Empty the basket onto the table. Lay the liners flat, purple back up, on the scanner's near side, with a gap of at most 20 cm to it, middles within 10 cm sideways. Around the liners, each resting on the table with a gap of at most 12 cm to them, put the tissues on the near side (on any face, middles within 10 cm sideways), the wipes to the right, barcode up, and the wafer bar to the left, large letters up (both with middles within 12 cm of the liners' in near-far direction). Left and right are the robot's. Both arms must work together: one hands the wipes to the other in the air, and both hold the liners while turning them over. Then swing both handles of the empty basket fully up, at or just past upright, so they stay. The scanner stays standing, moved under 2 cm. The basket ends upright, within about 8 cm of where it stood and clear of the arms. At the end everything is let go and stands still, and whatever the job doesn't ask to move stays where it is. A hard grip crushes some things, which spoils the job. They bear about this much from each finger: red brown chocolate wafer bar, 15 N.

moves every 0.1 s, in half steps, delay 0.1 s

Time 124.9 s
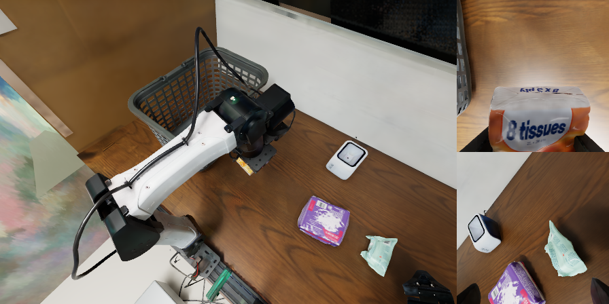C556 R605637257553551568534561428075 L517625326518594528568509428048

L515548468491486502500
L523554461490488503500
L528566452488488504500
L518552468490488503500
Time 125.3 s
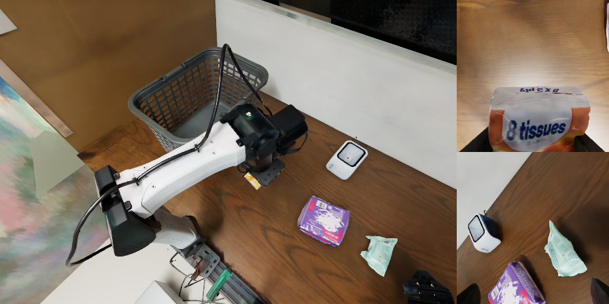C556 R605637257553551568534561428075 L522631319516596523569505428048

L518552465490486503500
L524556460488488502500
L531566447485488504500
L519554459488488504500
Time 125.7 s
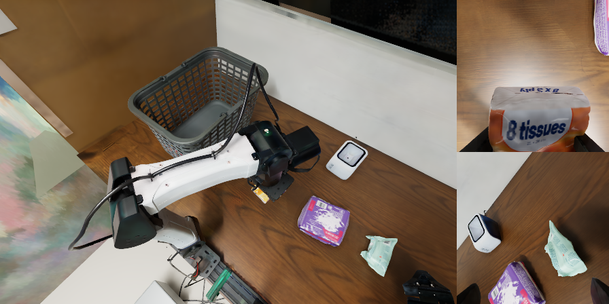C556 R605637257553551568534561428075 L527637313515597519570503429048

L520550458487488503500
L527552453487488500500
L533562442484488500500
L519552457487488503500
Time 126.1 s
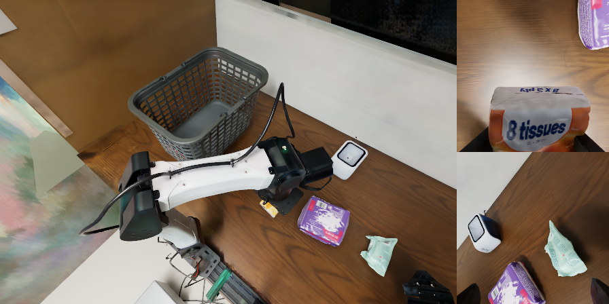C556 R605637257553551568534561428075 L534645305515598513571499430048

L518550455487488503500
L527550450487488500500
L531558439484490500500
L516548456487488503500
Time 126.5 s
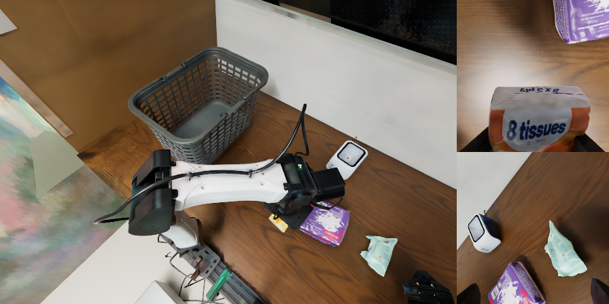C556 R605637257553551568534561428075 L540652296515599507572494431048

L515548455487488503500
L521552450487488500500
L527560438486490501500
L509550454488490504500
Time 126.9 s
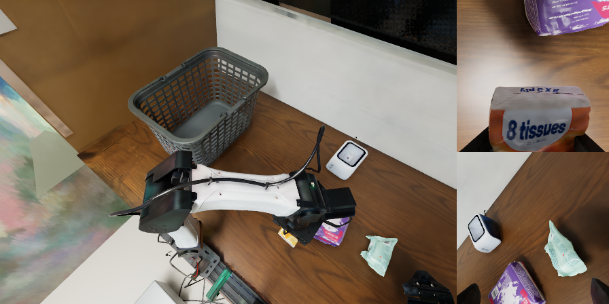C556 R605637257553551568534561428075 L546658288517599502573489433048

L509552457488490504500
L514556453487490503500
L518568442485490504500
L503556456488492504500
